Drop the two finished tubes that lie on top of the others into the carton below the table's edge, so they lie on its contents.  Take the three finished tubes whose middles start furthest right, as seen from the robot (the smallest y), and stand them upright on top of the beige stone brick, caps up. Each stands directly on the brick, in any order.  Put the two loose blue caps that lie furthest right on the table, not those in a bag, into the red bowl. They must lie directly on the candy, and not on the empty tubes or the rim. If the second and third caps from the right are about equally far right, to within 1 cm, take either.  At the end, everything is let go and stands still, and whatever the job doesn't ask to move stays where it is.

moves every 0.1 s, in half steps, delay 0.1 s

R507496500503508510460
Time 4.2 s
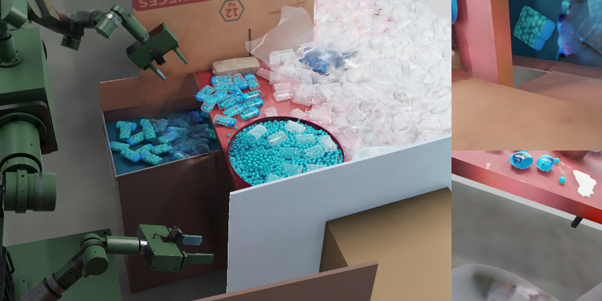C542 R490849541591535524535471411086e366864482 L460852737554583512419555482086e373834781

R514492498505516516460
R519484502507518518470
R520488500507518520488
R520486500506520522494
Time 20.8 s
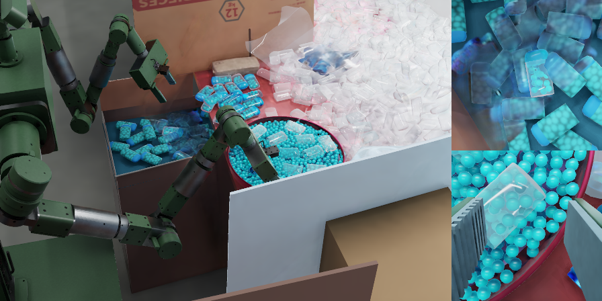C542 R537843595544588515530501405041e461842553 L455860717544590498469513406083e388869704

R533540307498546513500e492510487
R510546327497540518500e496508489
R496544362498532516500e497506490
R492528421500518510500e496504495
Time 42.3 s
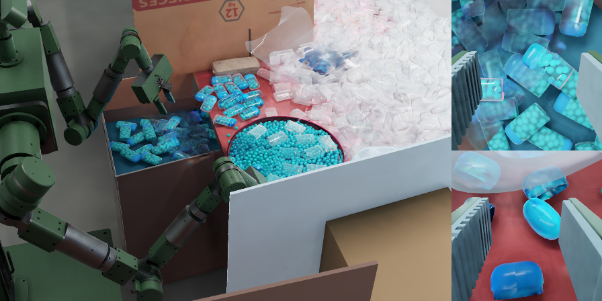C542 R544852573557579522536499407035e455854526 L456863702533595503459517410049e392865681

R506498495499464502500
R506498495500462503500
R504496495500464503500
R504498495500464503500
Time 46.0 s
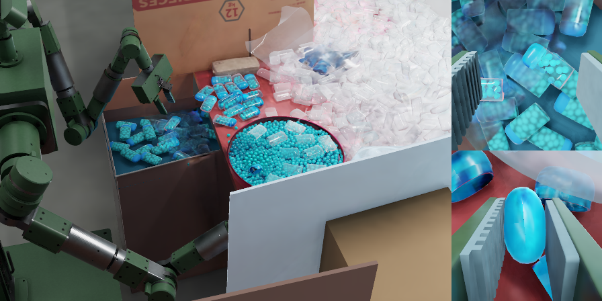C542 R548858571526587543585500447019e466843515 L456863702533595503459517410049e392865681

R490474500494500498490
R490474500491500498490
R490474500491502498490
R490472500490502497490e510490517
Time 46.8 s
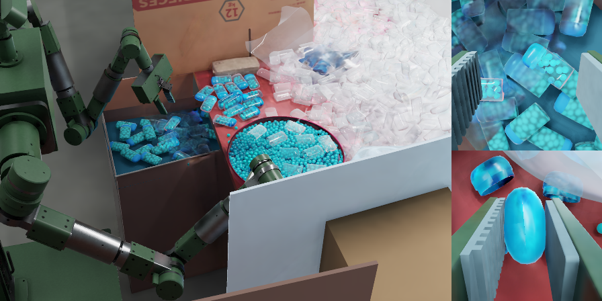C542 R543847571529590532585492447019e470838519 L456863702533595503459517410049e392865681

R494484501494500498490
R499496502
hold
hold
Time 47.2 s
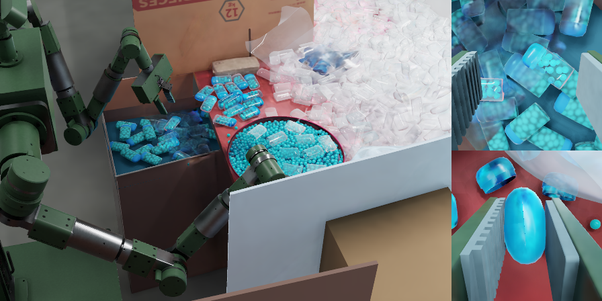C542 R542844571530591528585489448019e472836521 L456863702533595503459517410049e392865681

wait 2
R496500522e504496511
R483500575498500503490e510488537
R465498639496498505490e514476571
R447496680495496504490e516468592
R430496695493498500490e512460604
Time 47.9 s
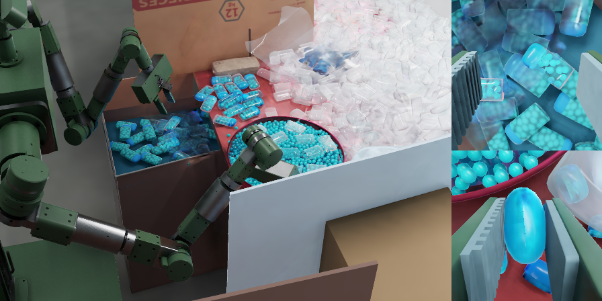C542 R537844591527593526585490447019e474833530 L456863702533595503459517410049e392865681

R420496690491498496490e508454606
R420498663489498494490e502454597
R436500622490500493490e499460577
R460500573495500494490e497476548
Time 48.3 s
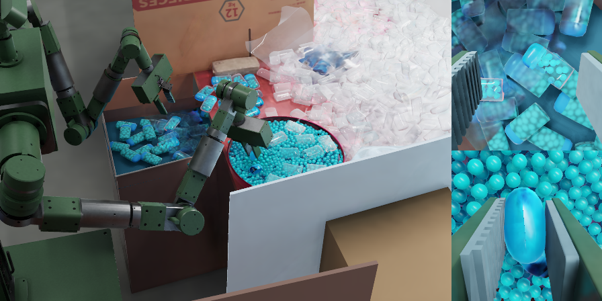C542 R521844628529594520584485448019e475825549 L456863702533595503459517410049e392865681

R483498530e497490520
R498498503
hold
hold
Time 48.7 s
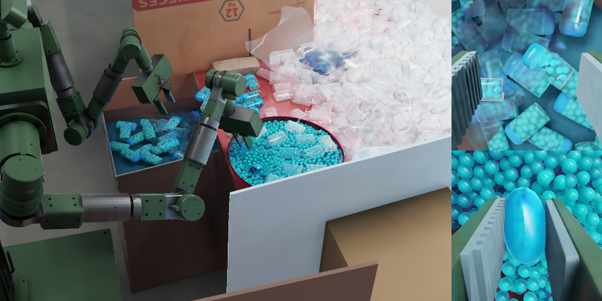C542 R517844634531593519584482449019e474823555 L456863702533595503459517410049e392865681

hold
R500510500
R500520500
R501524498e478528513
R500524500e473534520
R496516502499500502515
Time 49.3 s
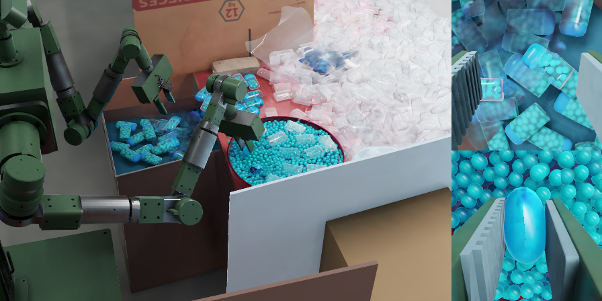C542 R518848633532593518584482448019e473826555 L456863702533595503459517410049e392865681

R497506500499500502515
R500500500500500500506
hold
hold
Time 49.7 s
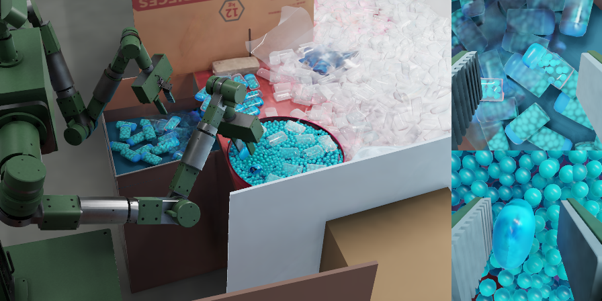C542 R518849634531593518584482449033e471828556 L456863702533595503459517410049e392865681

hold
R500488500
R500476500
R500468500
R498470499e489498524
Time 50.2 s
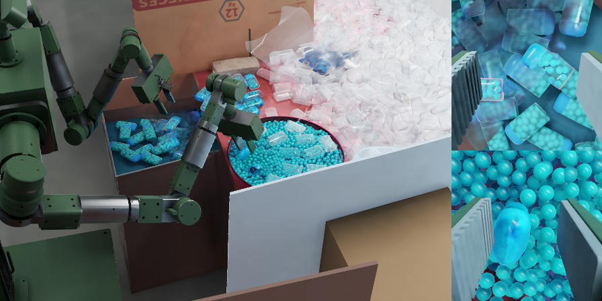C542 R518846633531593518584482448033e471826557 L456863702533595503459517410049e392865681

R496468499e486500529
R494472501
R496472499
R497470498
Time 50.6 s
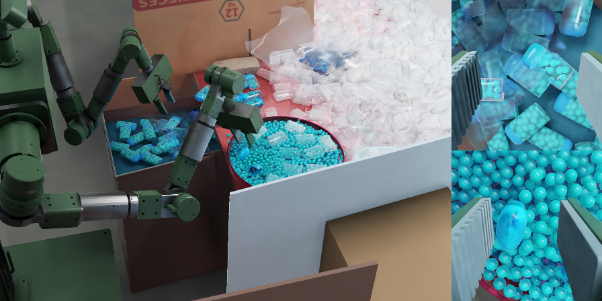C542 R517840633531593518584482448033e470825561 L456863702533595503459517410049e392865681

R497468498e492492521
R496468499e489494524
R494484501
R499496502
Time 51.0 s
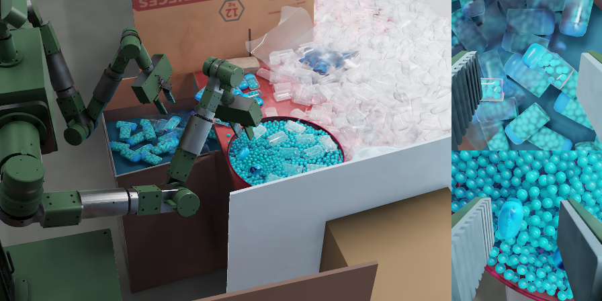C542 R516834633531593518584482448033e470823564 L456863702533595503459517410049e392865681

hold
hold
L516496495501502498500e506498505
L556484479501504496500e530490520
L599470462502506494500e558476539
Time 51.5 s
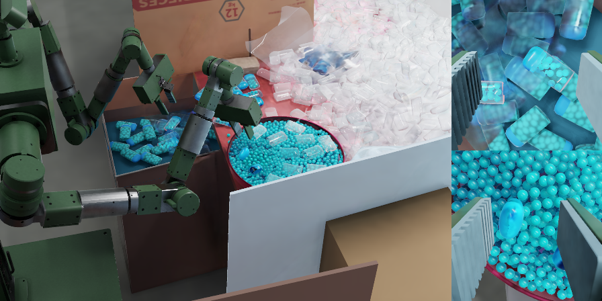C542 R516834633531593518584482449033e470823565 L459863700533594502458517411049e394863683

L626462450503510492500e579462555
L633460443502508494500e590448563
L628462444500502500500e595434567
L612468454500498503500e591426566
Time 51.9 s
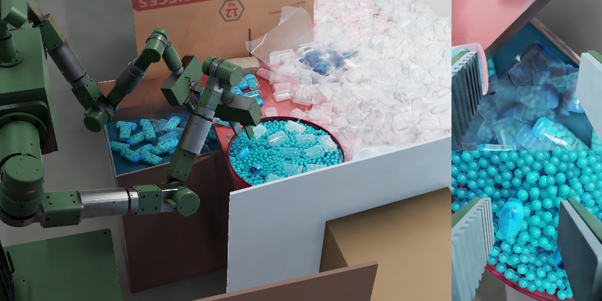C542 R516834633531593518584482449033e470823565 L485856689536593501455519413049e409855694

L587476471499494504500e573430555
L562482484501492506500e556440542
L536488495500494503500e532462527
L513494500e512486511
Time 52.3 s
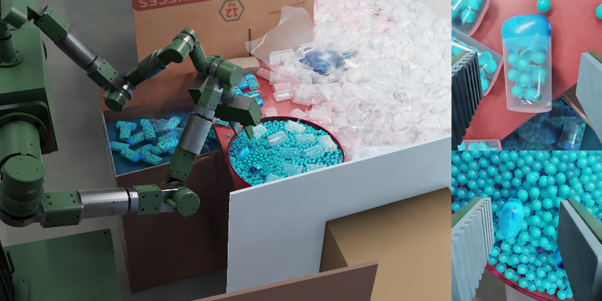C542 R516834633531593518584482449033e470823565 L501851682533594502458517411049e423842704

hold
hold
hold
hold
L498510496498498516489
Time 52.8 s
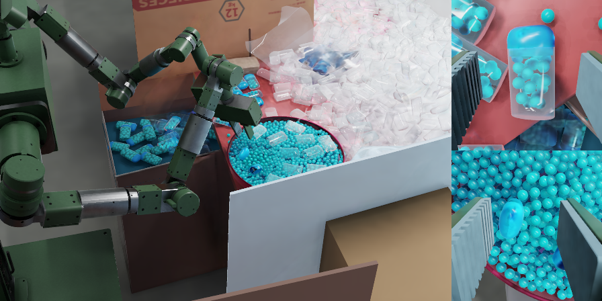C542 R516834633531593518584482449033e470823565 L502851682533594503459517410049e425840705

L493520492497494530489
L490518490496494535500
L490518490495494534500e532452504
L493518492496496525500e525462516
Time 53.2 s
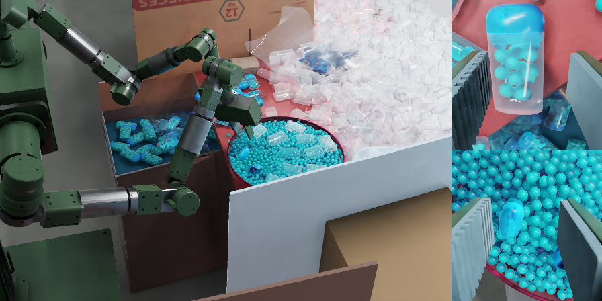C542 R516834633531593518584482449033e470823565 L500856681512599501460506409039e429834702

L497520498500498517500
L498522499498498509500
L500524500
L496514489e500500520
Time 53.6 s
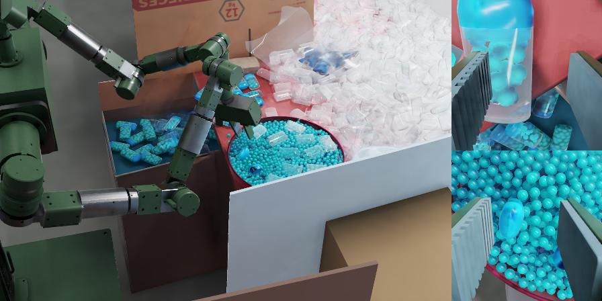C542 R516834633531593518584482449033e470823565 L500860680501600500461500408039e432830704

L492504481e504494521
L495502486
L495502486
L493500482
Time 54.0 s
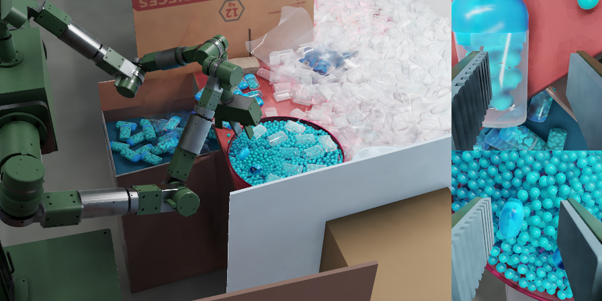C542 R516834633531593518584482449033e470823565 L499860678502600500462501408039e433829707

L493500482e505492514
L496492492e509484524
L499482502
L506480509500500500509
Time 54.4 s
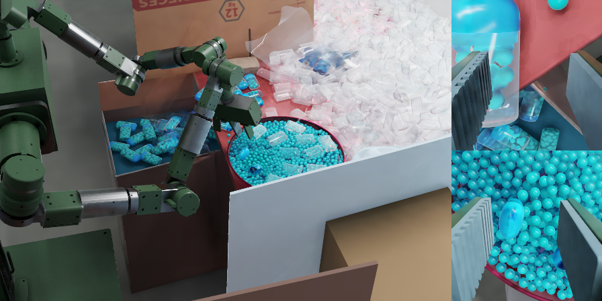C542 R516834633531593518584482449033e470823565 L498860675501600499461500408039e433828708

L512482514500500500509
L514482518e514470531
L512484517e514468535
L508488513
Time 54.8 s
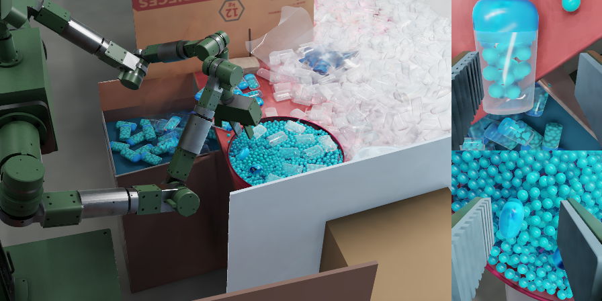C542 R516834633531593518584482449033e470823565 L500856677500600499461499408048e435824711

L502496504
hold
hold
L507510500500502500500
L513520500500504500500
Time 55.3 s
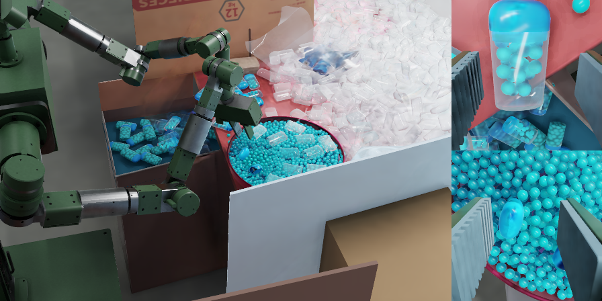C542 R516834633531593518584482449033e470823565 L501856678500600499461500408048e436822713

L510524500
L507526500500502500500
L504528501e498502513
L502528501e498502513
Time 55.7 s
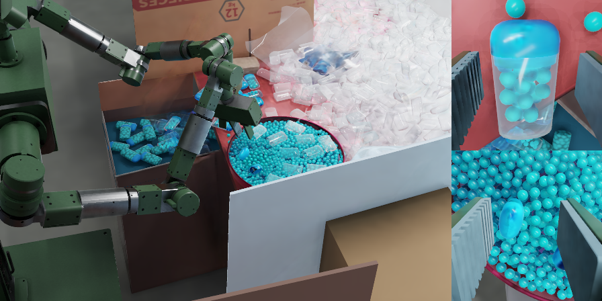C542 R516834633531593518584482449033e470823565 L503860678501600499459500409048e436823714

L500516503
L500510500
L500510500
L500508500500500500462
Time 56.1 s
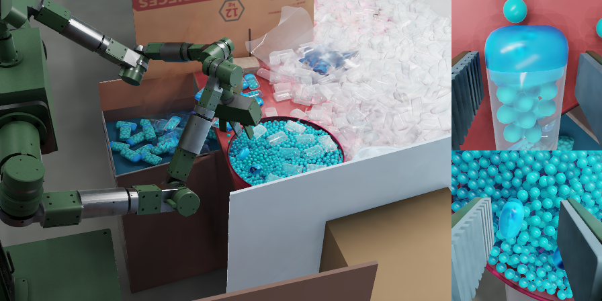C542 R516834633531593518584482449033e470823565 L503864678501600499459500409048e435823715

L500502500500500500462
L500500500500500500475
L500502500500500500475
L500500500500500500475
L500488500
L500478500
L498474499
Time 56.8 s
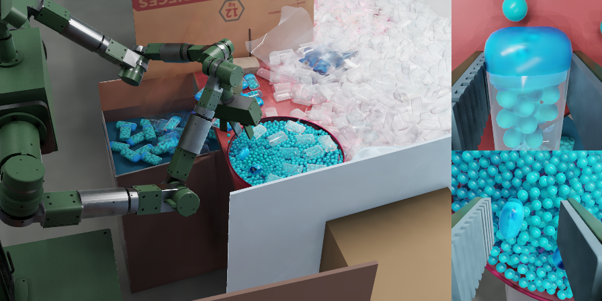C542 R516834633531593518584482449033e470823565 L503864679500600500459500409036e435823715

L500472500501500498490
L496476502504494488490e496502522
L492480504504488481490e486518532
L489484512506484475490
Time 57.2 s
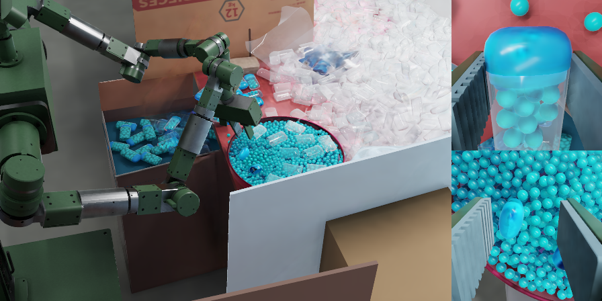C542 R516834633531593518584482449033e470823565 L502857679506600501463504407036e435823717

L487486510506482469490
L484488511506482469490
L483488510508482469490
L484488508507482470490
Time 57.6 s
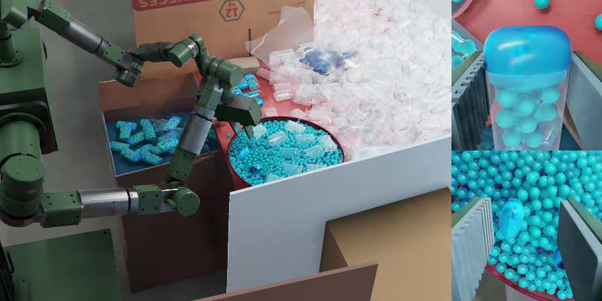C542 R516834633531593518584482449033e470823565 L500854681528596508478515404036e430831722

L486488509506482469490e475530516
L484486511507482468490
L484486511508482469490
L484486511507482470490
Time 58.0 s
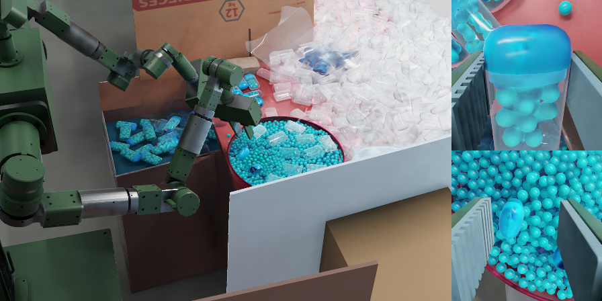C542 R516834633531593518584482449033e470823565 L497851683548586518496523403036e424838725

L484486508506482469490e468546479
L484486508507480468490e461554468
L484488508506480469490
L489492504503490482490
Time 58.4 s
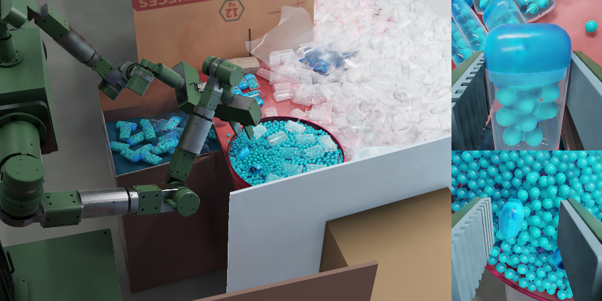C542 R516834633531593518584482449033e470823565 L493847685563571531517526405036e419845722

L496500502e490512490
Le494510488
hold
hold
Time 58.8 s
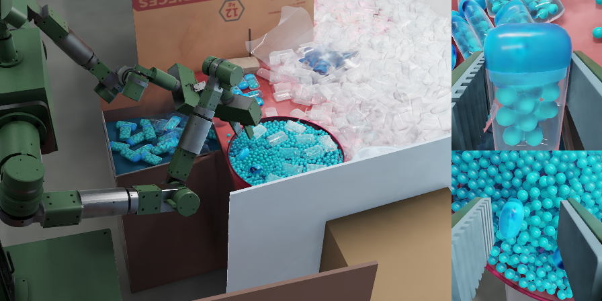C542 R516834633531593518584482449033e470823565 L492847686566568533521527406036e416848721

hold
L504498501498498499490e499502494
L516492505493494492490e493508492
L533486512489488482490e484518488
L546482525485482474490e474528481
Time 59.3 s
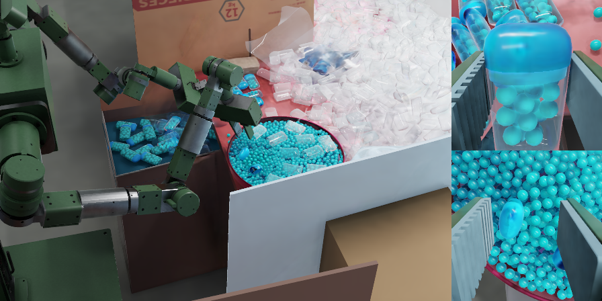C542 R516834633531593518584482449033e470823565 L495845686568565533524522406036e415849720

L551476541481478468490e466534475
L551472559482474464490e459538471
L548472576486470462490e455540466
L539476595492468461490e449540464
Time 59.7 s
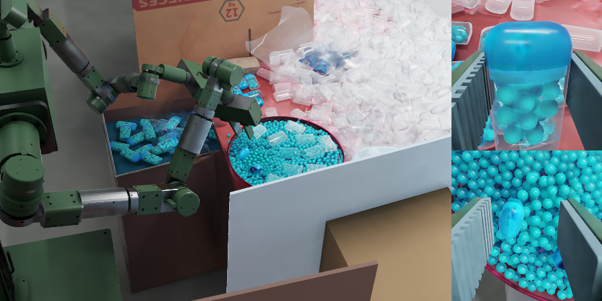C542 R516834633531593518584482449033e470823565 L506839697577551538544501410036e408856715

L525480609499466462490e442542461
L509486614506468465490e439540459
L495492616513472470490e436538459
L480504610518474476490e434534458
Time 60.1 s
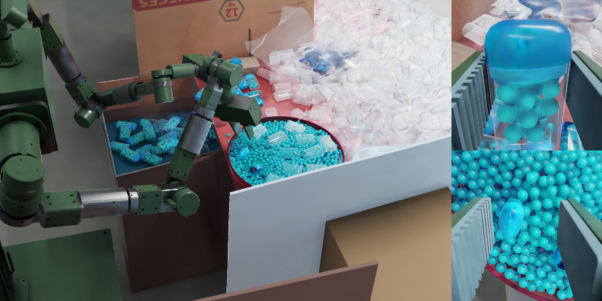C542 R516834633531593518584482449033e470823565 L511834720577528557562486423036e396865707

L473510595520478483490e439528459
L469520582523482490490e440524460
L470522563524488495490e445520466
L470528550523492500490e450516470
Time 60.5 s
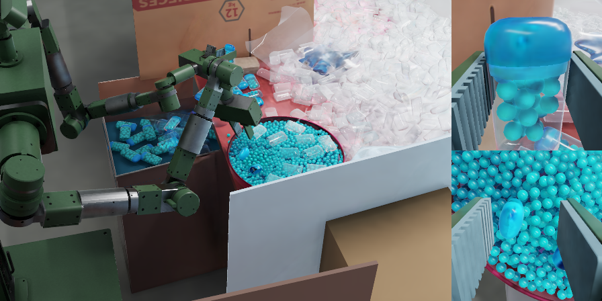C542 R516834633531593518584482449033e470823565 L506835740570508571572489431036e384871699

L476526535519496502490e459512474
L483524522515498504490e470506480
L489516512508498503490e484504488
L495508504e494502495
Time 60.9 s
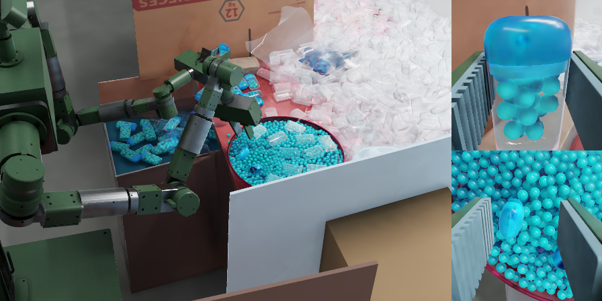C542 R516834633531593518584482449033e470823565 L501840747567499574574499433036e376873694

hold
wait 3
L511502506
L522502511
L516500509
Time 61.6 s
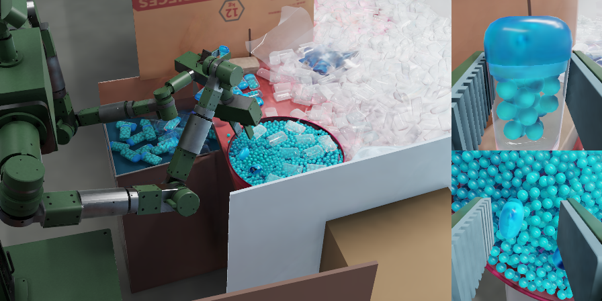C542 R516834633531593518584482449033e470823565 L502842748567500574574500433036e376873694

L516500509e514498525
L522502511e519496532
L514500508
L516500509
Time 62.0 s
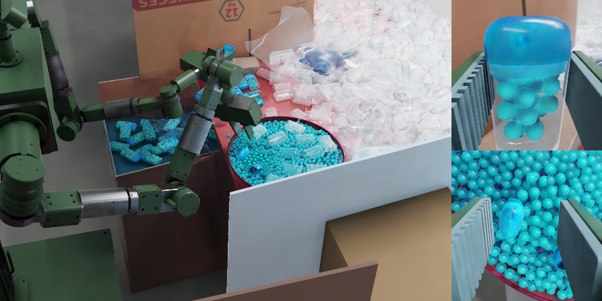C542 R516834633531593518584482449033e470823565 L506842750567500574574499433036e380872698

L522502511
L515500506
L516500509
L520502513
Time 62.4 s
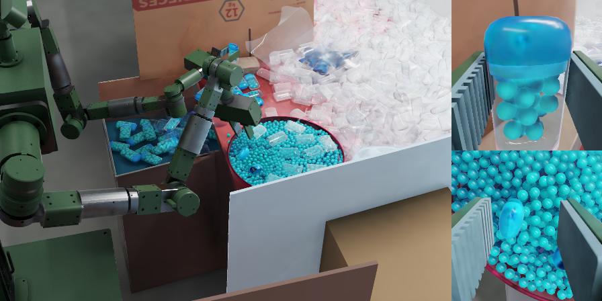C542 R516834633531593518584482449033e470823565 L510842751567500574574499433036e383871700

L516500509
L517502508e514494518
L522504511e519492522
L516500509
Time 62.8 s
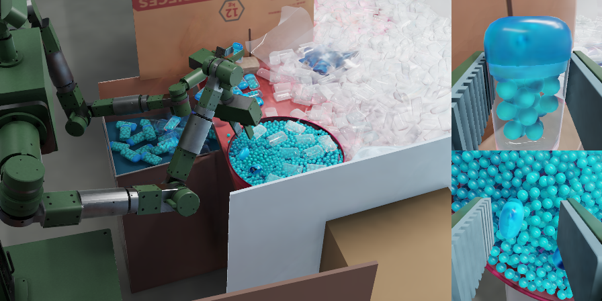C542 R516834633531593518584482449033e470823565 L514843754567500574574499433036e386870702

L511506506
L512516507
L509516504
L502510501
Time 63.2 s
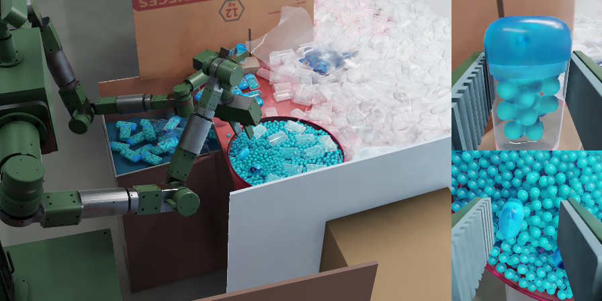C542 R516834633531593518584482449033e470823565 L516845755567500574574499433036e388869704

L500504500500500500515
L500502500500500500515
L500500500500500500509
hold
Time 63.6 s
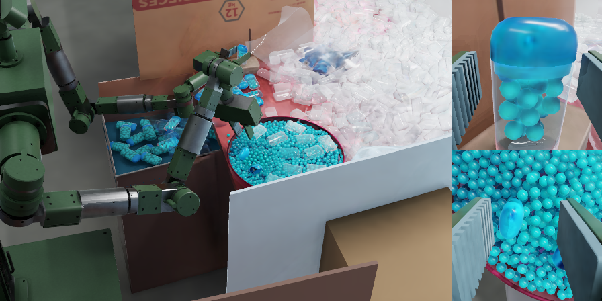C542 R516834633531593518584482449033e470823565 L517846755567500574574499433050e388869704

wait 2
L495492494
L487486488
L485486484
L485488484
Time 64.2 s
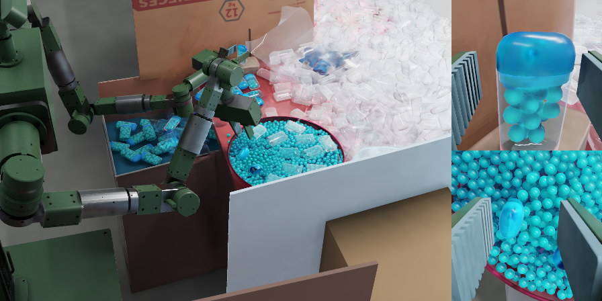C542 R516834633531593518584482449033e470823565 L515844754567500574574500433050e387869703

L485486484494502508500
L486488482489502514500
L486488482484504515500
L486488482482504517500e516492485
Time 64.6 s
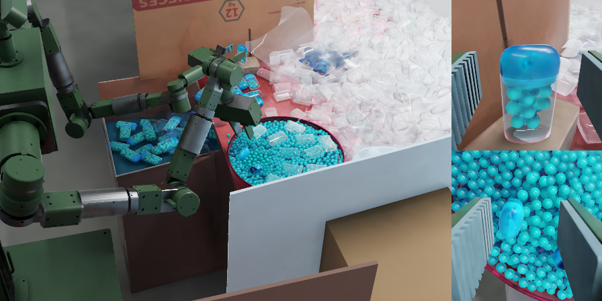C542 R516834633531593518584482449033e470823565 L512841750568508573573502432050e387869698

L486488482482504517500e522490497
L486484482483504520500
L486482482484504518500
L486486482482504517500e536482505
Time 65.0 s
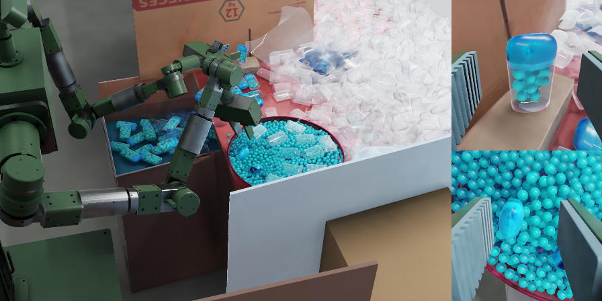C542 R516834633531593518584482449033e470823565 L508839746567527569571504430050e391867695

L486486482482504517500e540480517
L486484485484504518500
L488482483483504520500
L486482482483504520500e549470515
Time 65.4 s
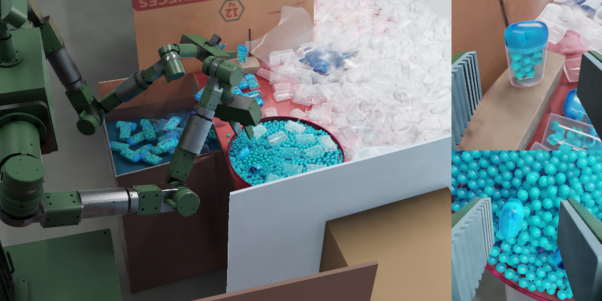C542 R516834633531593518584482449033e470823565 L505836743564545563568505427050e400862695

L486482482482504517500e548470526
L486482485484504518500
L486482482484504518500
L487482480484504518500e547462518
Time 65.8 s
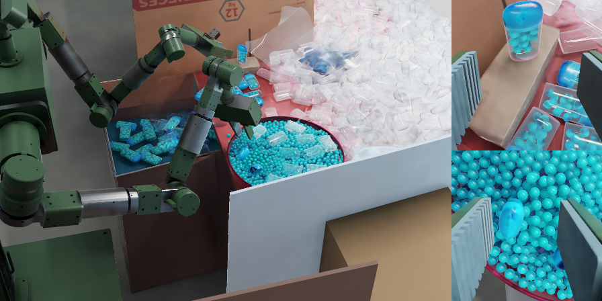C542 R516834633531593518584482449033e470823565 L502833739557561554565505425050e410855697

L486484482484504518500e546460529
L485482486484504518500
L492488491490502510500
L500494497
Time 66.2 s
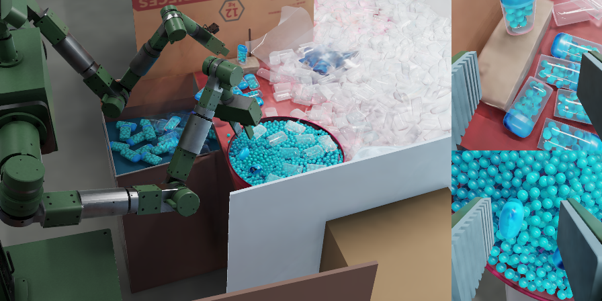C542 R516834633531593518584482449033e470823565 L499830736551574545563504422050e418847699

hold
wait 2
L512502487500502500500e503498500
L542510454496506502500e513486502
L572520414491512506500e525472506
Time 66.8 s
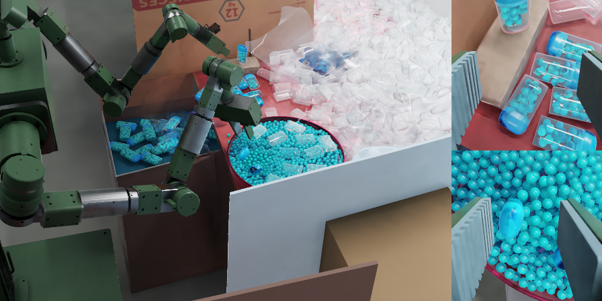C542 R516834633531593518584482449033e470823565 L501830733550575543562504422050e420845699

L584530388486514509500e536462509
L580544375484512515500e540454510
L566556377486508519500e540448510
L545562394489502522500e538448509
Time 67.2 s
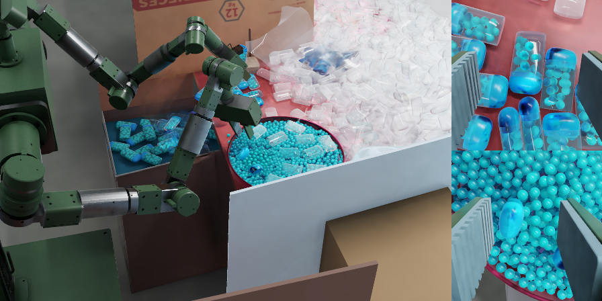C542 R516834633531593518584482449033e470823565 L518839708546584530555499417050e427837700

L523560420489496522500e532452507
L510546447492492517500e524462505
L503526472497494510500e515476504
L502508491e504492501
